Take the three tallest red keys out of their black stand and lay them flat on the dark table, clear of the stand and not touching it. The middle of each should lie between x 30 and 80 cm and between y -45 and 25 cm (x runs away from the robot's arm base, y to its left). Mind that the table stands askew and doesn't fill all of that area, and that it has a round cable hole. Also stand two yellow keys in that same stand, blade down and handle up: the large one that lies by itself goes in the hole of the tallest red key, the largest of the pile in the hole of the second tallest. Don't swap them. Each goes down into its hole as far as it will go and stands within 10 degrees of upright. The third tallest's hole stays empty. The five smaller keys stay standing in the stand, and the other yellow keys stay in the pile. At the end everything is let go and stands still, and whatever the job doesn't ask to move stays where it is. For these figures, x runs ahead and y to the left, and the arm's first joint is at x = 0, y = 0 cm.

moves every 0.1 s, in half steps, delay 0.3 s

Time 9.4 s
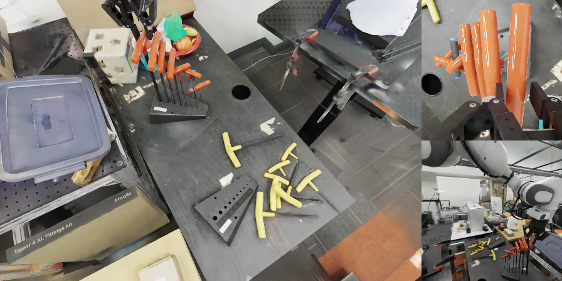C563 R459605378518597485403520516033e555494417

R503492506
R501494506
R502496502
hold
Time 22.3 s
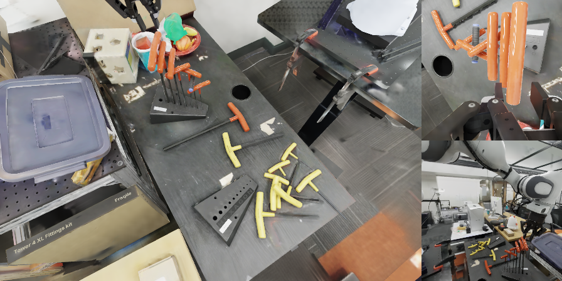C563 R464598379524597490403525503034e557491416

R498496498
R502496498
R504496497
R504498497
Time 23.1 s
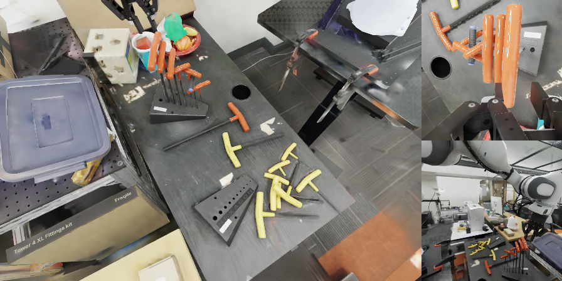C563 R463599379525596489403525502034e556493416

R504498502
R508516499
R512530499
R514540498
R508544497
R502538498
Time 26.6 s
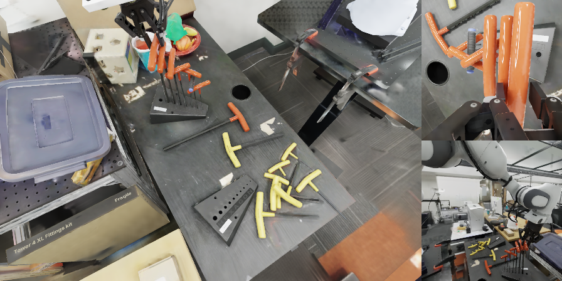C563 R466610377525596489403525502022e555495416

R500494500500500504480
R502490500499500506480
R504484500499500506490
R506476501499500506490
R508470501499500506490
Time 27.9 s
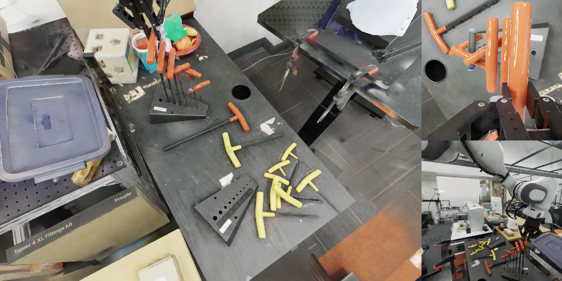C563 R466603377520597490402520501020e558489416

R508476499497502496490
R510484497497502494490
R510486497495502493490
R510486497495502493490
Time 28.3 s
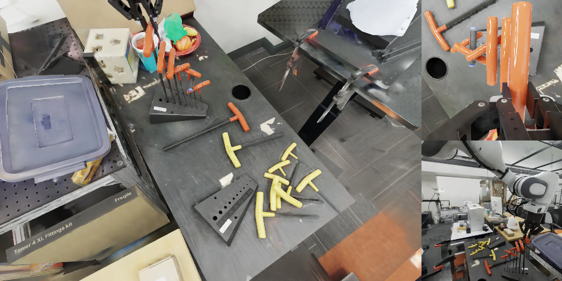C563 R465598378519598491402519502020e559487416

R506486497495502495490
R502490496
R500494498
hold
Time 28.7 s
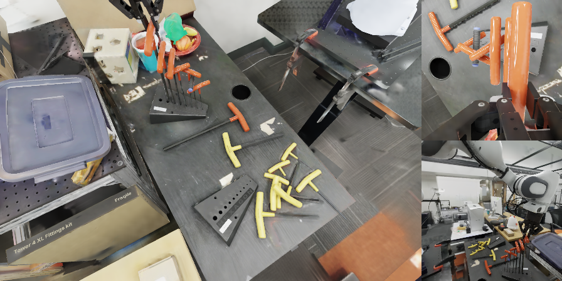C563 R466597378521597490402521502020e559487416

hold
hold
hold
hold
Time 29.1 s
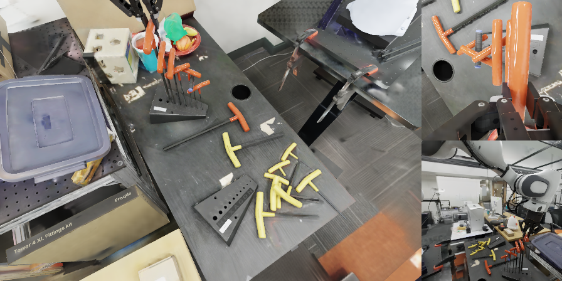C563 R466596377522597489402522503020e560487417

R487496525500492500490
R476492549500488500490
R458494600500478502490
R445500640500470504490
R461522652501470512490
R486542645500472520490
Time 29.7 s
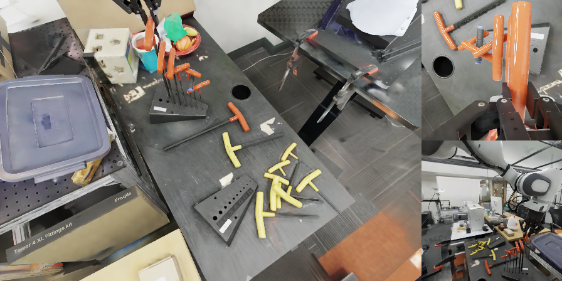C563 R466595381522597489403522499020e560487418

R516558619499476526490
R540562598500478530490
R564556584500480532490
R579546578500480534490
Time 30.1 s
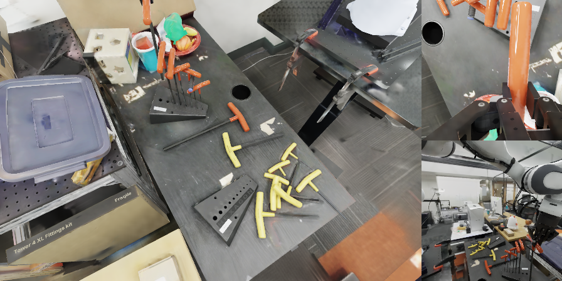C563 R460595402518598489402517485020e560487425

R593540582499482538490
R602538585497484540490
R610542572495488542490
R614546554493492543490
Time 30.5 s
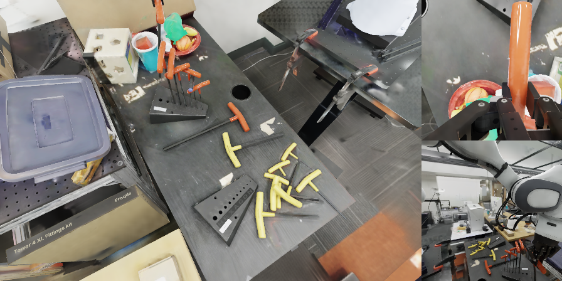C563 R465605416504599486403501476020e567482434

R613552534492494545490
R608556521490496545490
R607564515497498524490
R601572512501498504490
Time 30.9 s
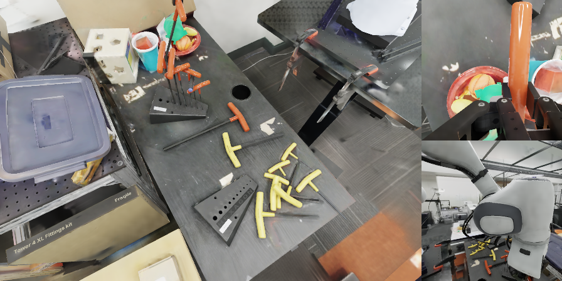C563 R480615429482596481407477472020e577476444

R594586509508498481490
R596604510512498465490
R592626509513498459490
R586638506513498459490
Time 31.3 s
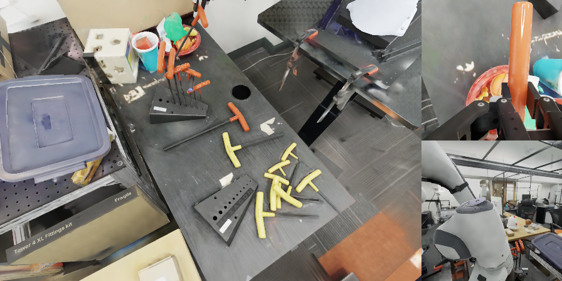C563 R495624434476595480409471472021e580477449

R568654504510500467477
R556666505507500475476
R536670502504500484476
R522666503503500492490
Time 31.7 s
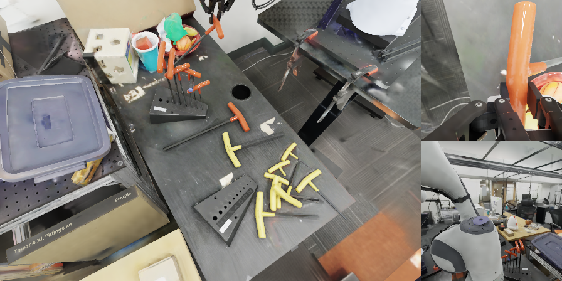C563 R508639436494599486405490470024e573481445

R504650499
R495634495
R489604495
R485580494
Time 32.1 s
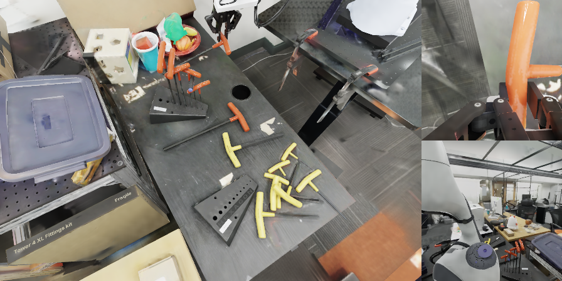C563 R514660438501599486405497470025e564494446

R487554494
R490536497
R494524497504500502514
R496518498504500500509
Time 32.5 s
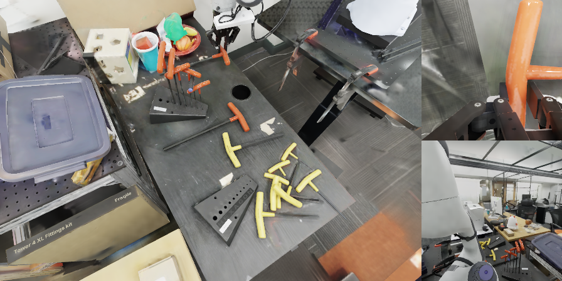C563 R514670437501599486405497470025e559504447

R499516496504500500509
R500514496
R501514494
R500510496
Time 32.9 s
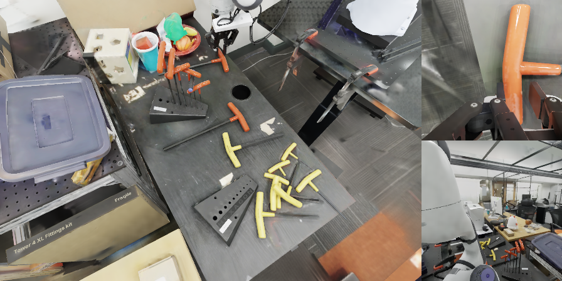C563 R513672437501599486405497470032e558507447

R498506498
hold
hold
hold
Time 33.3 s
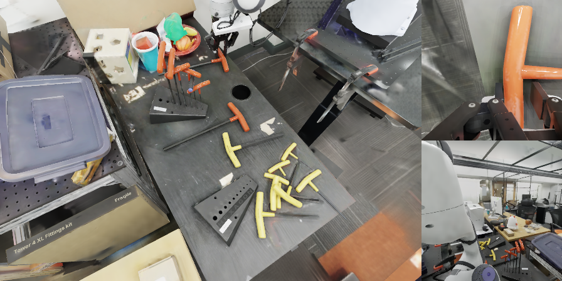C563 R513674436502599488405498469034e557508446

hold
hold
hold
R502468500
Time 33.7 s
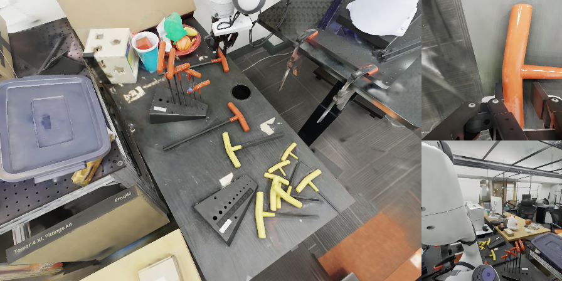C563 R512674437501599488405497470034e557507445

R502440500
R493384491500502498500
R488334480501504494500
R484300466499508488500
R483282458502510484500
R486280452502512482500
R488286448500514480500
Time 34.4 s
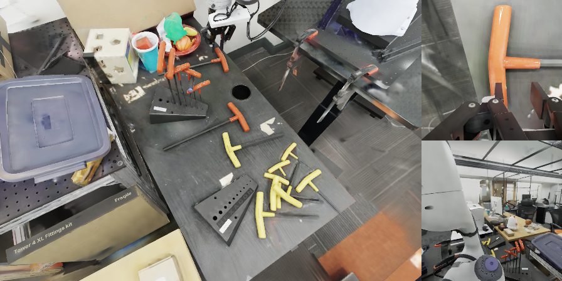C563 R508663436500599489404496471034e560499444

R482304433500516480500
R474318420500516480500
R454346398501518478500
R435370375501518478500
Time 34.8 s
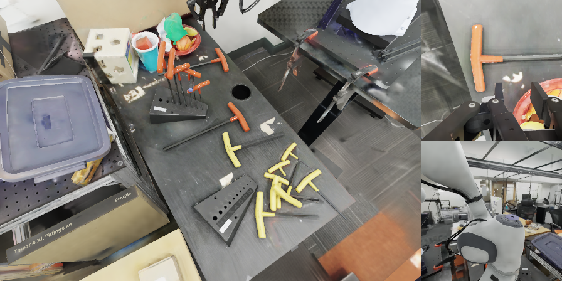C563 R500633430505599491403503476034e570479436

R419402357499518476500
R410428346499518476500
R406458345497518477500
R404482347495518477500
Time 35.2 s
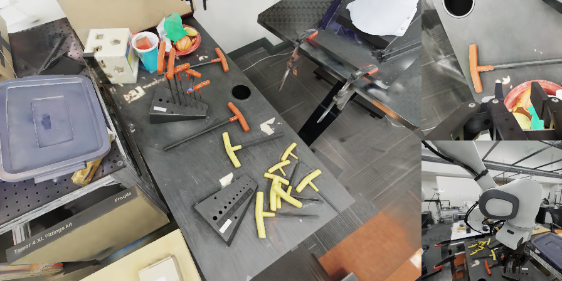C563 R490608414514599494402513486034e575471426

R407504356495516477500
R410514366494516479500
R423518392494512481500
R438516416496510485500
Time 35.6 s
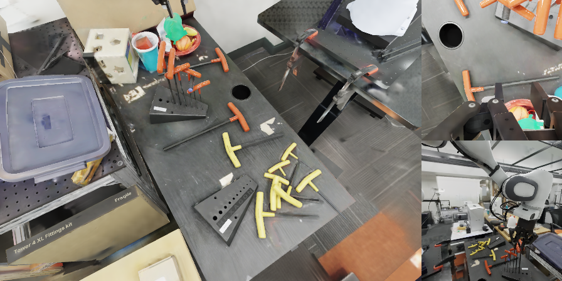C563 R477601392521598494402521495034e567478418

R460510451496506487500
R477504477495502491500
R489498491497500494500
R497494496497498494500
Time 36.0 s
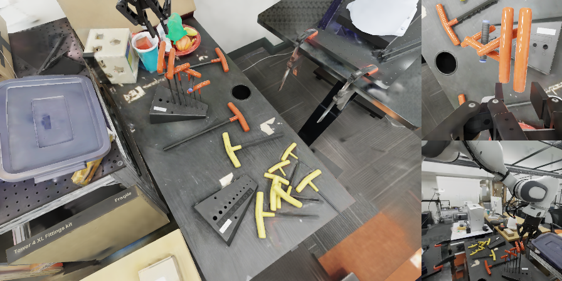C563 R468603378526596492403526500034e558489414

R501492494497498494500
R503492494497498494500
R503496492
R503498492
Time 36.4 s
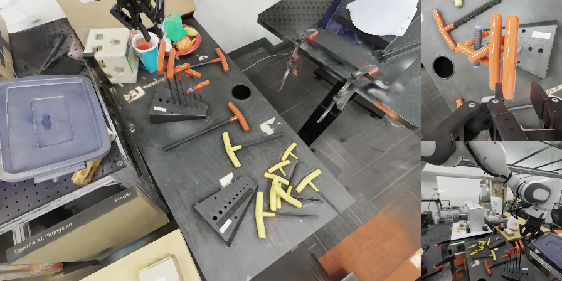C563 R466604378527596492404527501034e556493413

R503500492
R503500494
R502500496
hold
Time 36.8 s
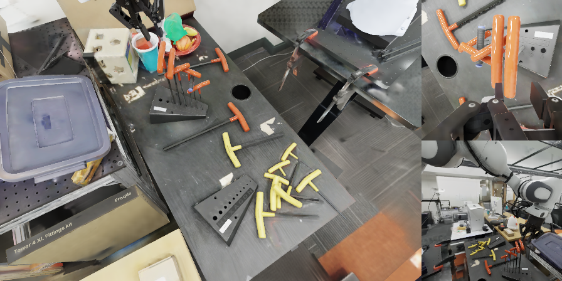C563 R466603377529595492404529501034e555494412

hold
hold
hold
hold
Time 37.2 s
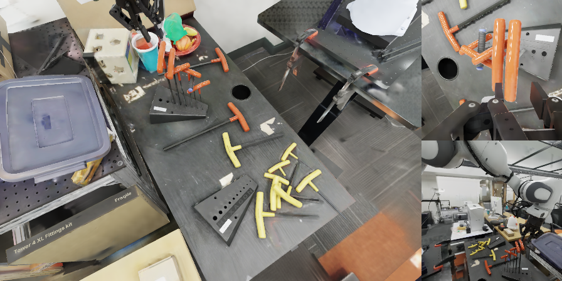C563 R466603377529595491404529500034e555494412

R506516501
R510530499
R512540499
R512544497
R508536497
R506530497
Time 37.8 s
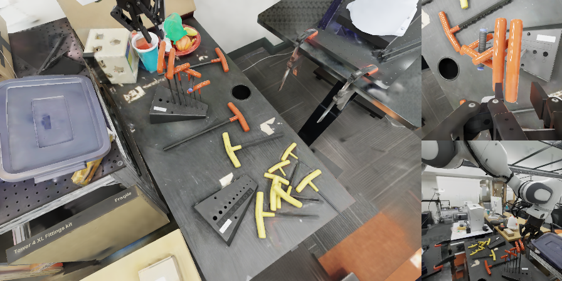C563 R467605377530595491405530500034e555495412

R504524499
R504524499
R504524499
R504526499
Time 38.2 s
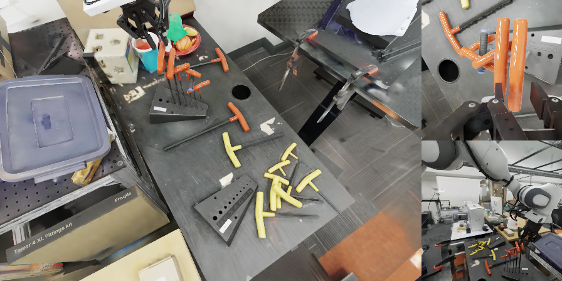C563 R469610376531595490405531500034e554496412

R504524499
R502518498
R500512500
R500508500
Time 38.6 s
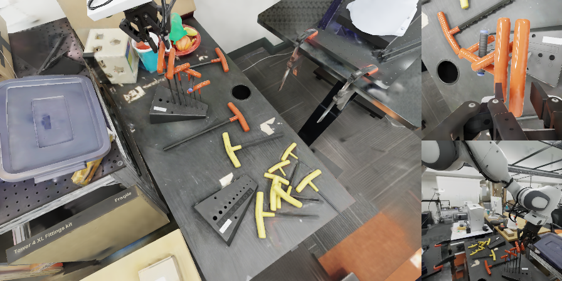C563 R470612376531594490405531500034e554497412

R498508500
R500506500
R502506500
R502502502
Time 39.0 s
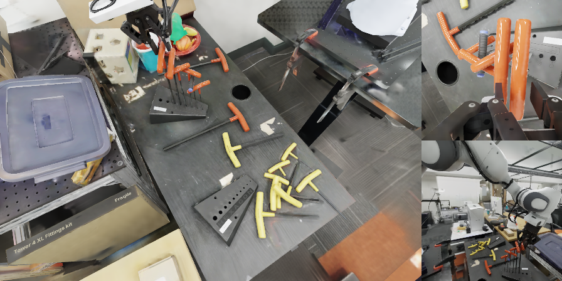C563 R469613376531595490405531500034e553497412

R501498504
R501496506
R501494506
R501494504
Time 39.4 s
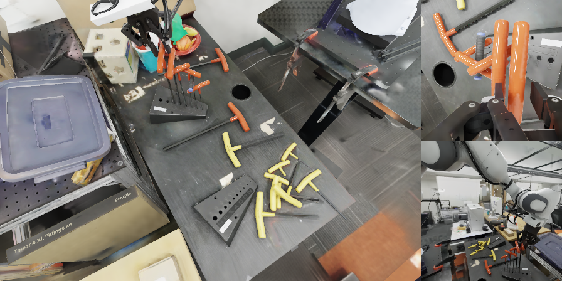C563 R469615375530595489405530500034e553497412

R502494502
R502496502
hold
hold
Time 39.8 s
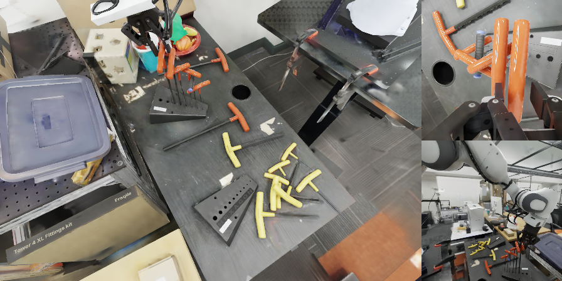C563 R469614376529595490404529499034e554497412

hold
hold
hold
hold
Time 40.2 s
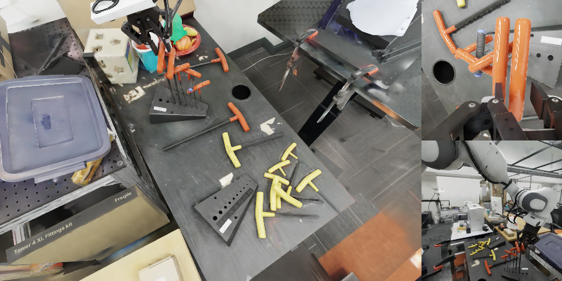C563 R470614376529595491404529499034e554496412

R500500498500500500466
R500500498500500500466
R500500498500500500469
R500500498500500500478
R500498498500500502484
R500496498500500502484
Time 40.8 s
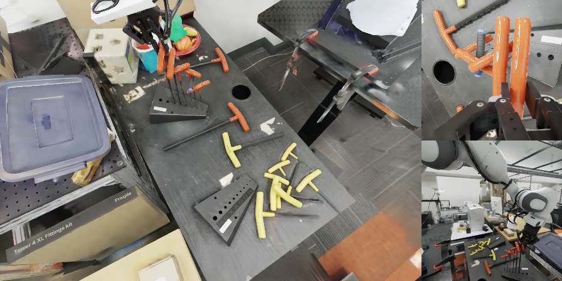C563 R470614376529595491404529500019e554496412

R500492498500500504484
R500486498499500506490
R500480498
R500472500
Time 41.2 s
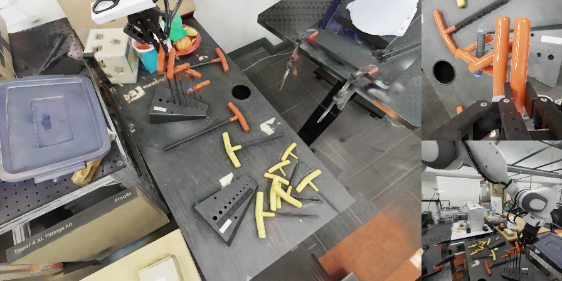C563 R470614376529595491404529500016e554496412

R500464500
R500458498
R500452498
R502450498
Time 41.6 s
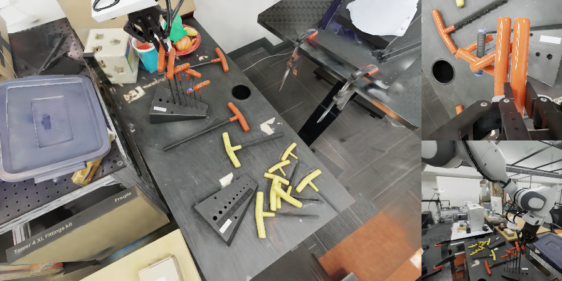C563 R470612376527596491404527500016e555493412

R502446498
R504446499
R504458497
R506470497
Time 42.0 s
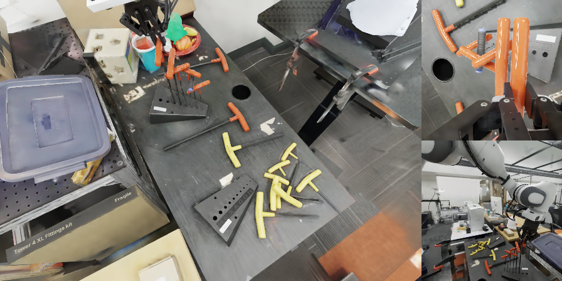C563 R469606376525596492403525500016e557491413

R509482495497500496490
R509490493497500494490
R509492493497500494490
R509492493497500496490
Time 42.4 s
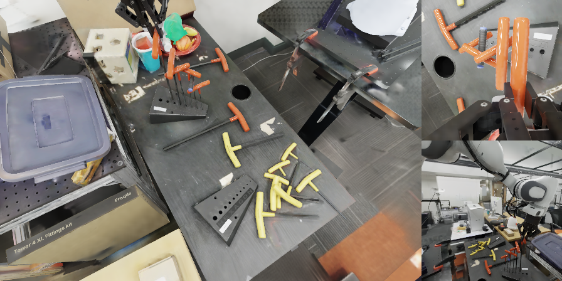C563 R468602377524597492403524500016e558489413

R503492492
R501492494
R500494496
R498496498
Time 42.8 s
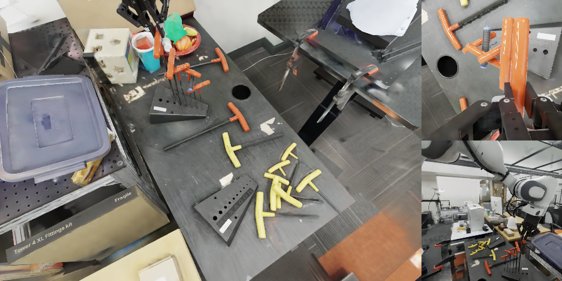C563 R470602377526596492403526499016e558488413

hold
hold
hold
hold
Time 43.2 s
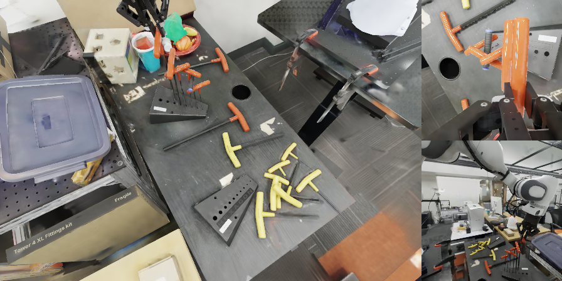C563 R470601376527596491404527500016e558488413

hold
R489496525500502500490
R480492552
R474492596499506506490
R470498631499508510490
R493512626498508518490
R514524602499506526490
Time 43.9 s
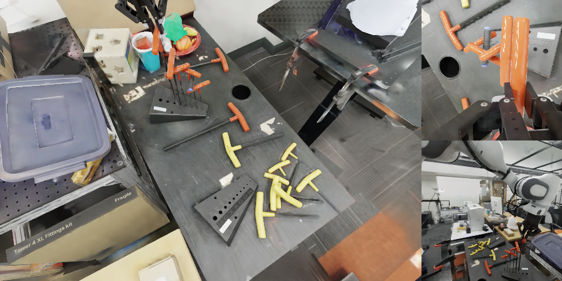C563 R469600379526596491404527501016e559488415

R544538570500502530490
R567544546504500533490
R584546537506500535490
R592544535506500537490
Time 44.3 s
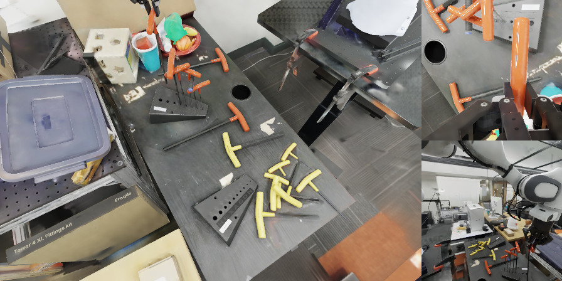C563 R465601397518598487402519506016e561486422

R600540538507500539490
R602534541507500541490
R603532533507498543490
R602532523509498543490
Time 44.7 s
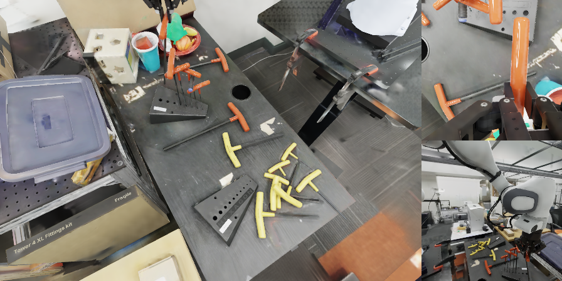C563 R472610402502599487400503508016e568478424

R597536512509496541490
R593536501507496539490
R588540491506498533490
R583542484503498527490
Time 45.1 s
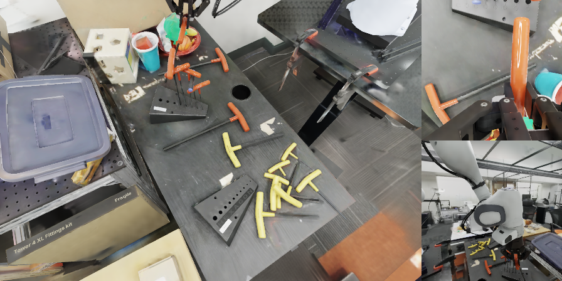C563 R484617406482598489402483509016e573472424

R589564481500498498490
R599590482497500471490
R602616486495500457490
R602638486496500453490
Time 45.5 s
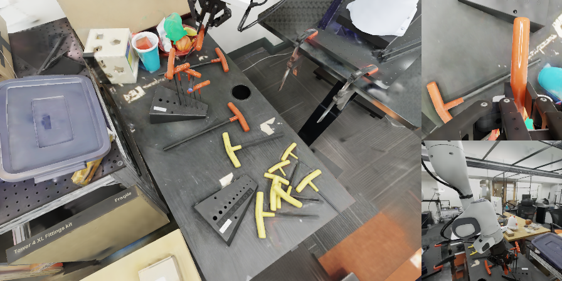C563 R496624407468594492405468507016e572472420

R587656484495498459482
R573668483494498467481
R550672484494498479480
R534670488497498488490
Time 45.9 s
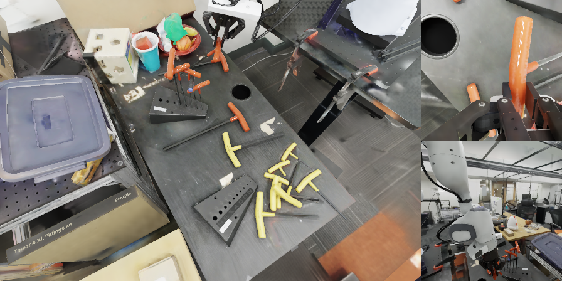C563 R511639406487599492401487508020e567479420

R515652494
R501638494
R495606493
R491580495
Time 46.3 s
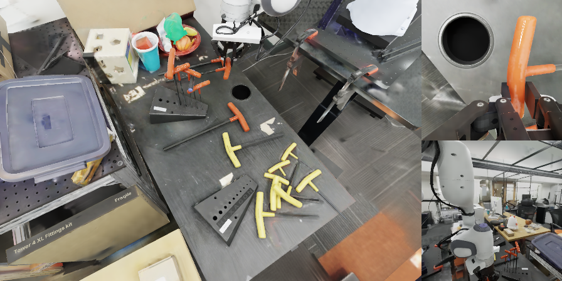C563 R518657405496599490400497509021e558491422

R492554497
R494534497
R496520498500496504514
R498512498500496504513
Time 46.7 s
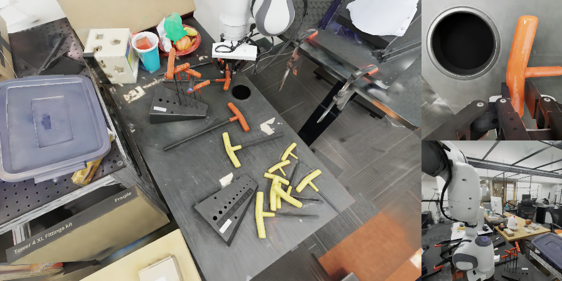C563 R518672404498599489400499509021e551504421

R500510498500496504513
R502510498500496504506
R502508498
R502506498
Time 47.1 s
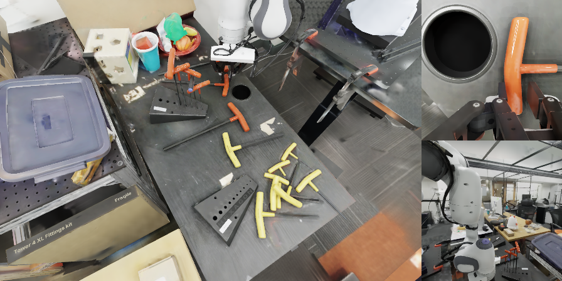C563 R517673404497599489400498509035e550507421

R500504496
hold
hold
hold
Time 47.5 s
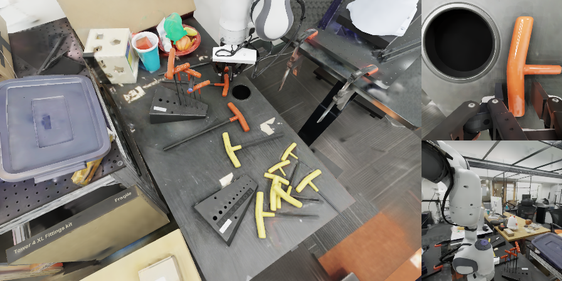C563 R518674404496599489400497507034e550508422

hold
hold
hold
hold
